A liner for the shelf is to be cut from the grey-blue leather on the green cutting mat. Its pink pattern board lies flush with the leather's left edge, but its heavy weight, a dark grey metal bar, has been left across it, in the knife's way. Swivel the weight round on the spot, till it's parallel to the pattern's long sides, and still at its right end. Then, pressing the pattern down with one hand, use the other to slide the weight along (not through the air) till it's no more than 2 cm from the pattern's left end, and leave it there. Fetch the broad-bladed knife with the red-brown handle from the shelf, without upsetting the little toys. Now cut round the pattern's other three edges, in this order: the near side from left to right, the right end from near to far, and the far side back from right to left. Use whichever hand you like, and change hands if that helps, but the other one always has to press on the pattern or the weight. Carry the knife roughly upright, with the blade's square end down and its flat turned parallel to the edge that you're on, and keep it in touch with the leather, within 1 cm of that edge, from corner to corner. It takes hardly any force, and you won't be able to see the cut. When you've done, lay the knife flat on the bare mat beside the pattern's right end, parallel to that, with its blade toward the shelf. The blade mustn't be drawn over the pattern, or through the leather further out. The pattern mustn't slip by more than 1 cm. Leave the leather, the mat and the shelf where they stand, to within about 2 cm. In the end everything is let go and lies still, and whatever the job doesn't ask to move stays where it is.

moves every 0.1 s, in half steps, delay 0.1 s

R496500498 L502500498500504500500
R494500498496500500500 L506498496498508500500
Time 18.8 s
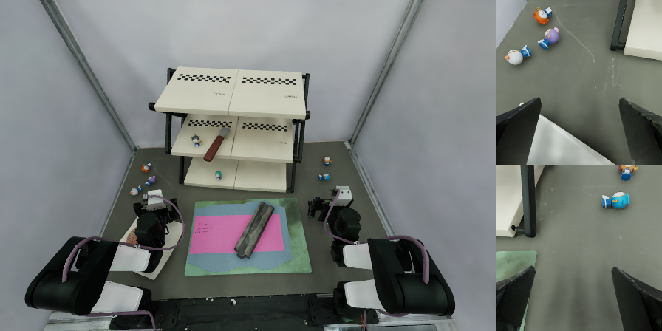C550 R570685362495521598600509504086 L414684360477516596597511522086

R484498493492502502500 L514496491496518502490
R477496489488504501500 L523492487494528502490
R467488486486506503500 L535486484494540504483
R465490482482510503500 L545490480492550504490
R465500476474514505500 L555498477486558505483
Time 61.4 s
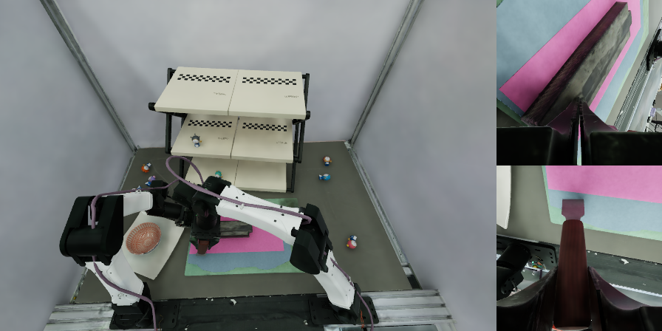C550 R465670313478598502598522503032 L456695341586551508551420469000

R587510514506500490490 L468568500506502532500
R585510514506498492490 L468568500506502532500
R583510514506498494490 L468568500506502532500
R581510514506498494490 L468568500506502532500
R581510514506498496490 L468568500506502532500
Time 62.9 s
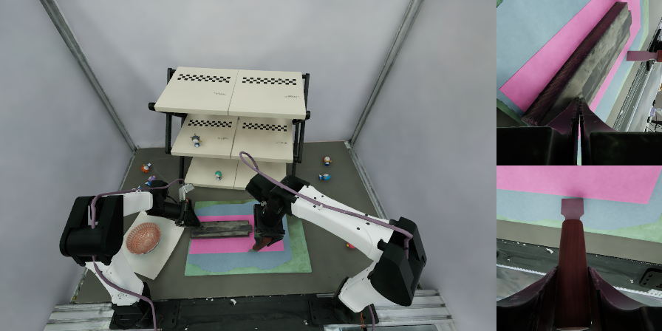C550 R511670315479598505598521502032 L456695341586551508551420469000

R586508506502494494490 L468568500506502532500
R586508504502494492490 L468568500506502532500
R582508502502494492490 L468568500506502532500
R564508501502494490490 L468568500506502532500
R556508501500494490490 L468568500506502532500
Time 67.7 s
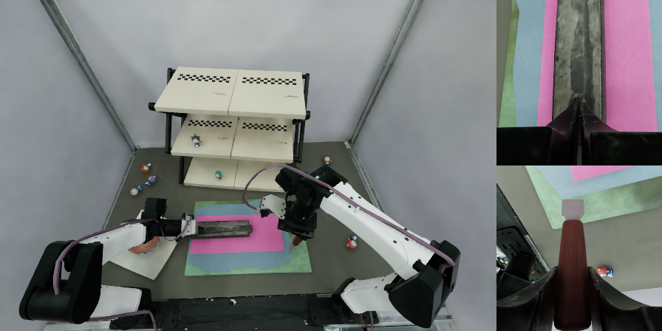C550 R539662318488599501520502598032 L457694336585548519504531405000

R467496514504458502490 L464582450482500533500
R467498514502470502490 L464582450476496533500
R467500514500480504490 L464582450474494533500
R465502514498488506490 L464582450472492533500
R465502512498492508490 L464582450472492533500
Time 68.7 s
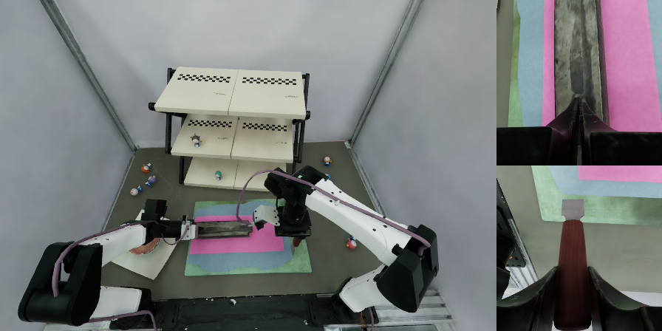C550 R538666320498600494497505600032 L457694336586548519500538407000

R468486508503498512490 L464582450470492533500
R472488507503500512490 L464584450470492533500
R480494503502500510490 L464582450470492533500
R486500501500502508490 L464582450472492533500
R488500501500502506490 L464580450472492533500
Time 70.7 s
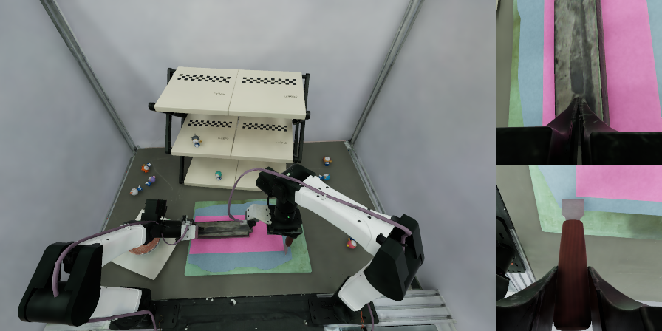C550 R533668321497600491497509600032 L457694336586548519499538407000

R504510502496500494490 L464582450470492533500
R504510502496500494490 L464582450470492533500
R504510500496500494490 L464580452472492533500
R504512500494500494490 L464580450472492533500
R506510500496500494490 L464580450472492533500
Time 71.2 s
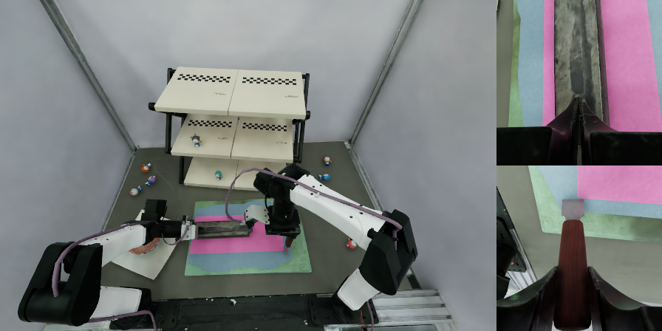C550 R532670322499599488497512599032 L457694336586548519499538407000

R506510500496500496490 L464582450470492533500
R506510498 L464582450470492533500
R506510498 L464582450470492533500
R506510498 L464582450470492533500
R506510498 L464582450470492533500
R506510498 L464582450470492533500
R506510498 L464580450472492533500
R506508506 L464580450472492533500
R505508514 L464582450470492533500
R502508538 L464582450470492533500
R501506558500500498490 L464582450470492533500
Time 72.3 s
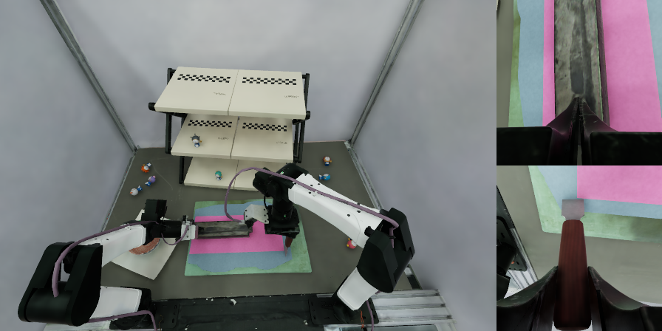C550 R532670322500599487497513599032 L457694336586548519499538407000

R500506578 L464580450470492533500
R500504592508496502490 L464582450470492533500
R497504600512494503490 L464582450470492533500
R497504604514492503490 L464582450470492533500
R497504606516492503490 L464580450470492533500
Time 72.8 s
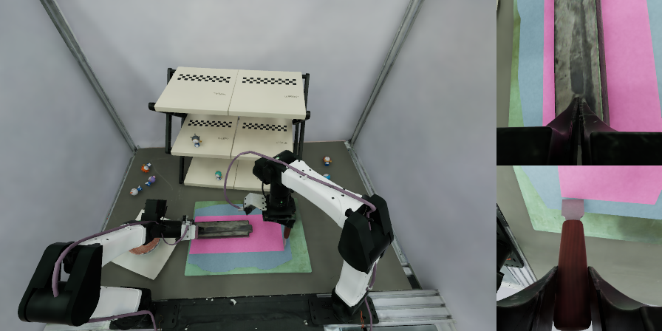C550 R531670332501598482500518598032 L457694336586548519499538407000

R497504606516492503490 L464580450470492533500
R497506604518492503490 L464580450472492533500
R497506600516492503490 L464582450470492533500
R500506584516492503490 L464582450470492533500
R500506576514492503490 L464582450470492533500
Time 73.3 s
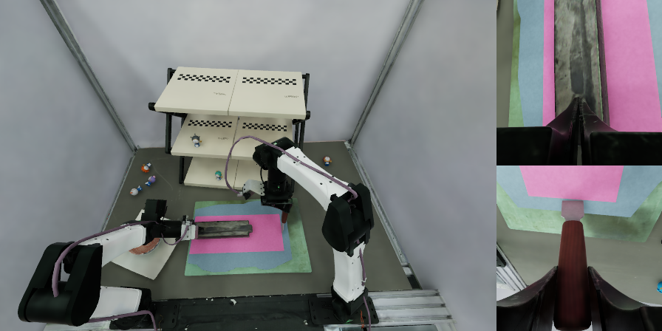C550 R530670345501599484500516599032 L457694336586548519499538407000

R501506568514494503490 L464580450470492533500
R501506566512494503490 L464580450470492533500
R501508560512494503490 L464582450470492533500
R501508554510494502490 L464582450470492533500
R502508548510494502490 L464582450470492533500
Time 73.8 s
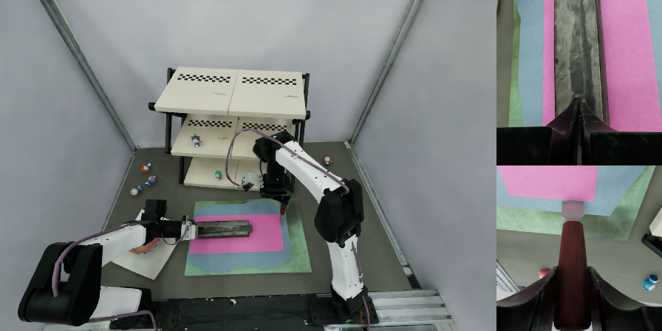C550 R530670352500599486499514599032 L457694336586548519499538407000

R502508548510496502490 L464580450470492533500
R502508548510496502490 L464580450472492533500
R502508548510496502490 L464580450472492533500
R502508542508496500490 L464582450470492533500
R502508534508496500490 L464582450470492533500
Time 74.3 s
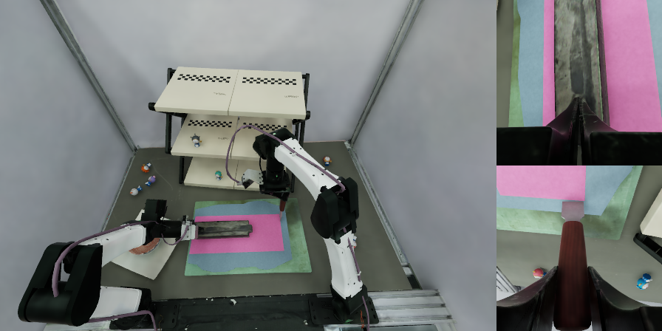C550 R530670356500599487499513599032 L457694336586548519499538408000

R503508530508496502490 L464582450470492533500
R505508528508496502490 L464580450470492533500
R505508528508496502490 L464582450470492533500
R505508528508496502490 L464582450470492533500
R505508528508496502490 L464582450470492533500
R505508528508496502490 L464580450470492533500
R503508514508496502506 L464580450470492533500
R504508504508496502500 L464580450470492533500
R504508496508496502500 L464582450470492533500
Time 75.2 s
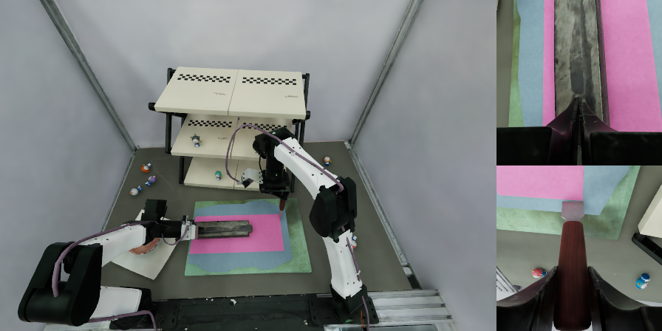C550 R530670357500599487499513599032 L457694336586548519499538408000

R504508492508496500500 L464582450470492533500
R504508490506496500500 L464580450470492533500
R505508488 L464580450470492533500
R502508490 L464580450472492533500
R500508492500498502500 L464582450470492533500
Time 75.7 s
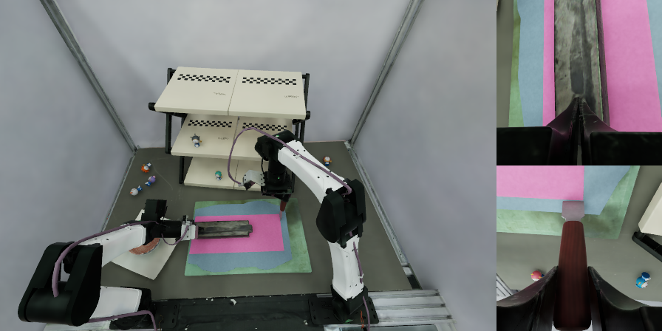C550 R530670355499600491498509600032 L457694336586548519499538408000

R500508494498498508500 L464582450470492533500
R496508494497500522500 L464582450470492533500
R494508494496500536500 L464580450470492533500
R486508493496500550500 L464580450470492533500
R478506495495500560500 L464582450470492533500
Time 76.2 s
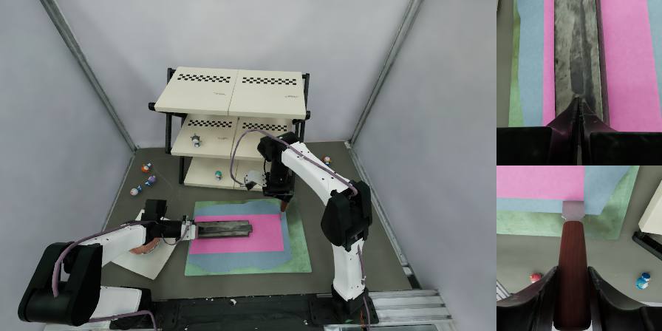C550 R532670354494600493499507600032 L457694336586548519499538408000

R468504496495500566500 L464582450470492533500
R456502496495498570500 L464580450470492533500
R450500498496496574500 L464580450470492533500
R446498497496494574500 L464580450470492533500
R450498498499494564500 L464582450470492533500
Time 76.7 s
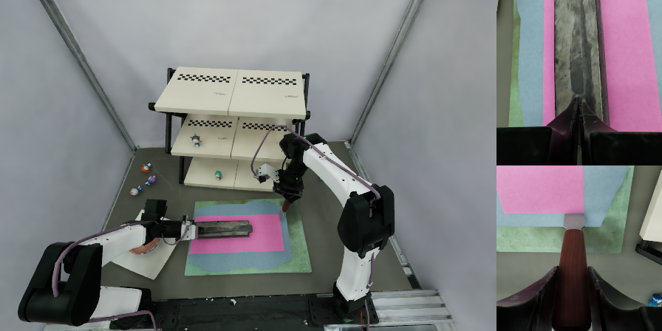C550 R534671354466594493502509600032 L457694336586548519499538408000

R456496498500494552500 L464582450470492533500
R464498496500492536500 L464580450470492533500
R474498497499492524500 L464580450470492533500
R482500497499494516500 L464580450470492533500
R488500497499494512500 L464582450470492533500
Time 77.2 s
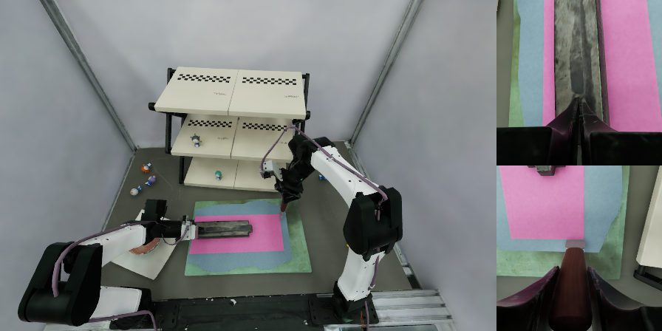C550 R529670354447585492500510600032 L457694336586548519499538408000

R488500497499496512500 L464580450470492533500
R492500498500496508500 L464580450470492533500
R496500498500498506500 L464580450470492533500
L464582450470492533500
L464582450470492533500
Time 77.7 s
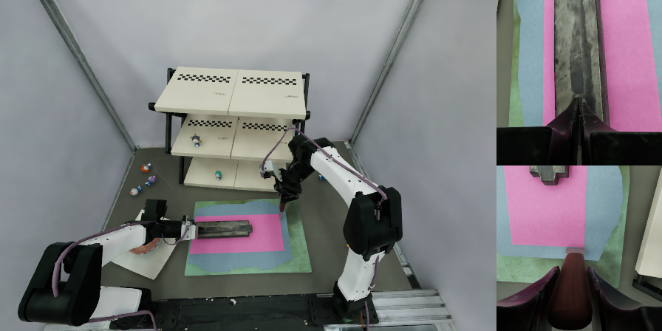C550 R527670354442581490496509599032 L457694336586548519499538408000

R506500498 L464580450470492533500
R506500498 L464580450470492533500
R506500498 L464580450470492533500
R506500498 L464582450470492533500
R506500498 L464582450470492533500
R506500498 L464580450470492533500
R506500498 L464580450470492533500
R506500498 L464580450470492533500
R506500498 L464582450470492533500
R504500500 L464580450470492533500
R504500500 L464580450470492533500
R504500500 L464580450470492533500
R504500502 L464580450470492533500
R504500502 L464582450470492533500
L464580450470492533500
R502482496508500500490 L464582450470492533500
R500464492514500503490 L464580450470492533500
R500448490518500505490 L464580450470492533500
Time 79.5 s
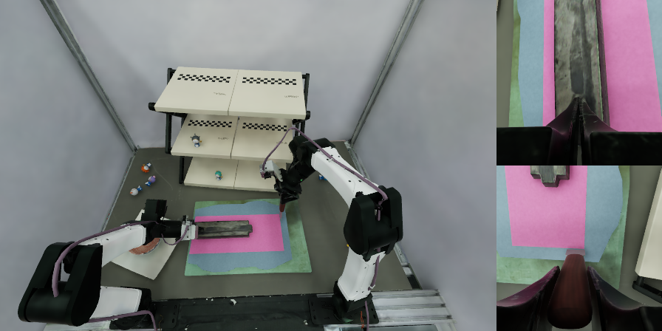C550 R527670354442581491496509600031 L457694336586548519499538408000

R496430494522500509490 L464580450470492533500
R490428498521508513490 L464580450470492533500
R488434499517514515490 L464582450470492533500
R488440503513530517490 L464582450470492533500
R487444511513540519490 L464582450470492533500
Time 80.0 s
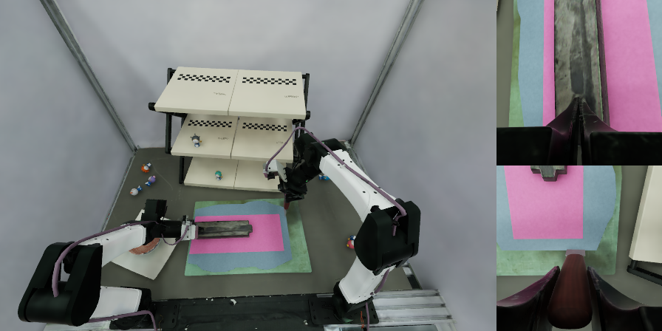C550 R530663351443582500501500600031 L457694336586548519499538408000

R487454519509550520490 L464580450470492533500
R487458527507554522490 L464580450470492533500
R484464535505558522490 L464580450470492533500
R486470537505558522490 L464580450470492533500
R486470539505560522490 L464582450470492533500
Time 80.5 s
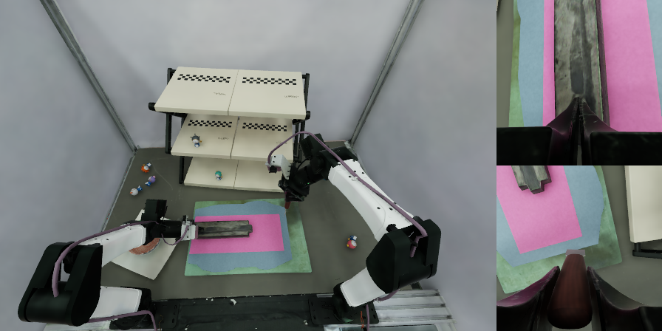C550 R531660351443580518529500596031 L457694336586548519499538408000

R486466539507560522490 L464582450470492533500
R486462539507560522490 L464582450470492533500
R486462537509558522490 L464580450470492533500
R486464535509558522490 L464580450470492533500
R484464533509558522490 L464580450470492533500
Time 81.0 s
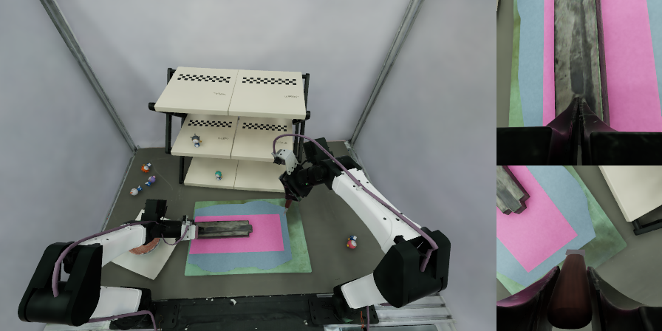C550 R533661354450579535562504578031 L457694336586548519499538408000

R482462533509556522490 L464580450470492533500
R480460535509556522490 L464580450470492533500
R482462533511556521490 L464580450470492533500
R482464531511556521490 L464580450470492533500
R483464527511558521490 L464580450470492533500
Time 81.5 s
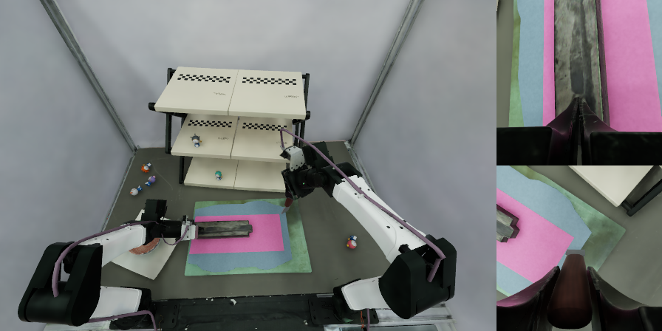C550 R535661356462579549585509552031 L457694336586548519499538408000

R485460527511558523490 L464582450470492533500
R487460529511558523490 L464582450470492533500
R487462529511558521490 L464582450470492533500
R485470529511550519490 L464580450470492533500
R483476527509540516490 L464580450470492533500
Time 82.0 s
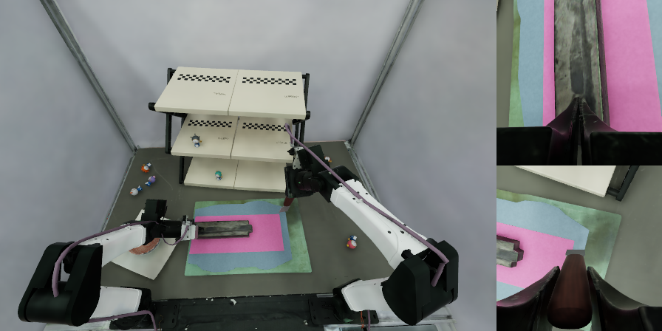C550 R536661357478578558597513520031 L457694336586548519499538408000

R481480527509530514490 L464580450470492533500
R481486527510518510490 L464580450470492533500
R477492525508510508490 L464580450470492533500
R475496525506504506490 L464582450470492533500
R473494523506500506490 L464582450470492533500
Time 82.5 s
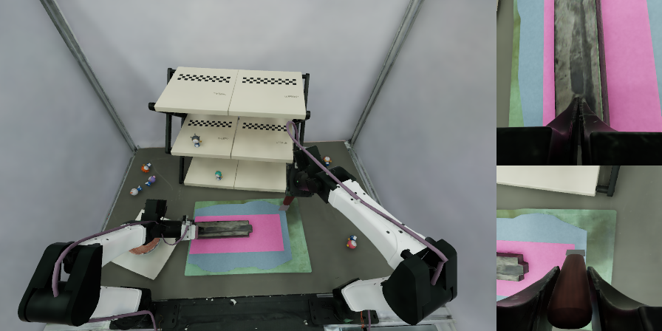C550 R537662358486579560599515503031 L457694336586548519499538408000

R473488523508498506490 L464582450470492533500
R473482521510498508490 L464580450470492533500
R473480521512496509490 L464580450470492533500
R473480521512496509490 L464580450470492533500
R473480521512496509490 L464580450470492533500
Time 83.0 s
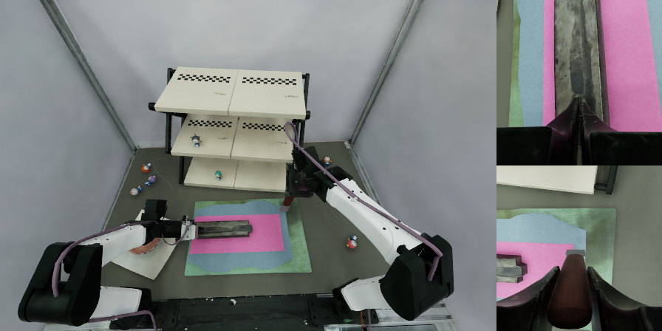C550 R537664358487580559599515502031 L457694336586548519499538408000

R475480519510496506490 L464580450470492533500
R481484515508498506490 L464580450470492533500
R487486511506498504490 L464582450470492533500
R492486510 L464582450470492533500
R496486506 L464582450470492533500
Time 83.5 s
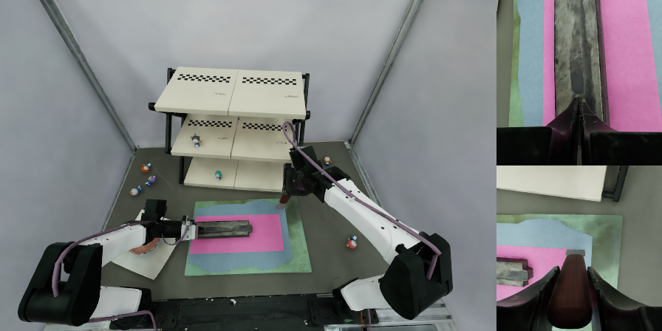C550 R534662360485577562599516503031 L457694336586548519499538408000

R496490504 L464580450470492533500
R498496500 L464580450470492533500
L464580450470492533500
R500502496 L464580450470492533500
R500502496 L464580450470492533500
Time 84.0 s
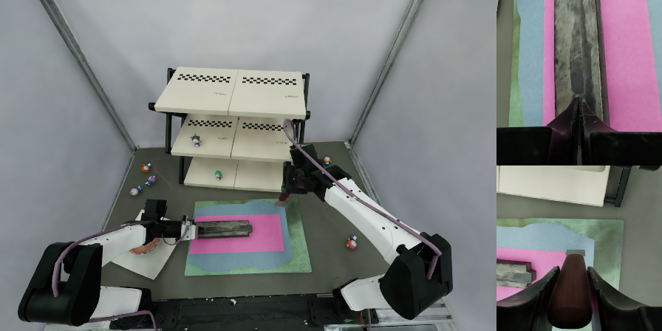C550 R533661361484576563598518504031 L457694336586548519499538408000

R500502498 L464580450470492533500
R502502498 L464580450470492533500
R502502498 L464582450470492533500
R502502498 L464582450470492533500
R502502498 L464582450470492533500
R502502498 L464580450470492533500
L464580450470492533500
L464580450470492533500
L464580450470492533500
R494512502496500498490 L464580450470492533500
R486522505492500498490 L464580450470492533500
R486530505490500496490 L464580450470492533500
R490534506490502496490 L464580450470492533500
R496532502490502496490 L464582450470492533500
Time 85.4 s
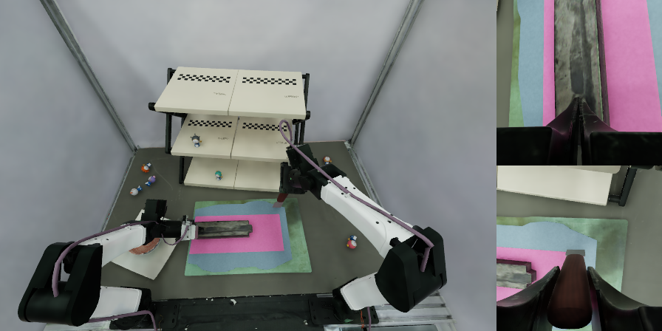C550 R532664362484578560598517505031 L457694336586548519499538408000

R500526502492504496490 L464582450470492533500
R500522502494504496490 L464582450470492533500
R500518500494504498490 L464580450470492533500
R502514500496504498490 L464580450470492533500
R502512500496504498490 L464580450470492533500
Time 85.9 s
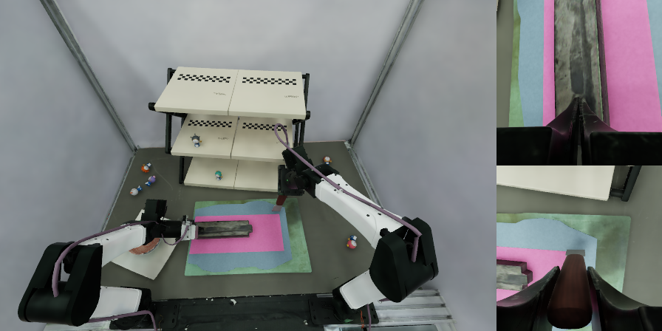C550 R531669362485581557599515504031 L457694336586548519499538408000

R502514500496504496490 L464580450470492533500
R502516500494504496490 L464580450470492533500
R502518500494504496490 L464582450470492533500
R504512500 L464582450470492533500
R504510498 L464582450470492533500
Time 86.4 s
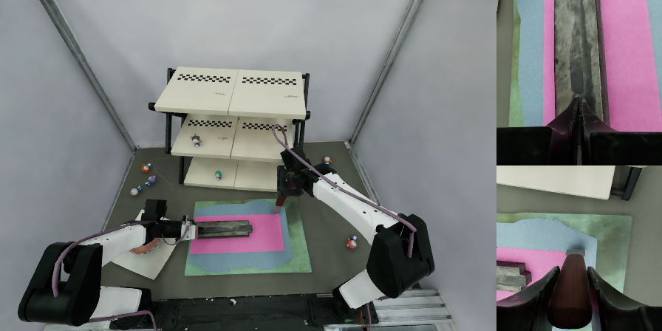C550 R531670363486582555599514504031 L457694336586548519499538408000

R506510496 L464580450470492533500
R506510496 L464580450470492533500
R506510496 L464580450470492533500
R506510496 L464580450470492533500
R506510496 L464582450470492533500
R506510496 L464582450470492533500
R504510496 L464582450470492533500
R504510496 L464580450470492533500
